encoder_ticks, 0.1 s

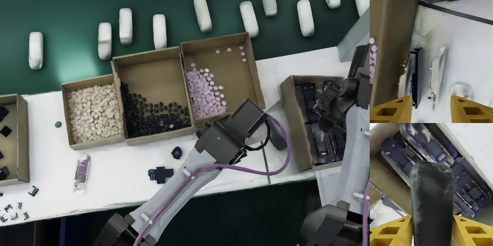R joints -26 109 102 -75 1 17, 349 -407 163, 12 -8 -99, -69 -72 -3, 31. L joints -51 135 126 -64 -4 23, 336 -176 97, 23 -18 -96, -94 -29 -17, 30. Camera 149 -44 1107, 23 -4 -97, -15 -99 0
1748,3289,3214,1195,2060,2245,31,1463,3587,3483,1319,2004,2309,30

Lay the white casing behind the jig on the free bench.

1743,3304,3181,1229,2079,2290,19,1450,3638,3507,1303,1971,2341,30
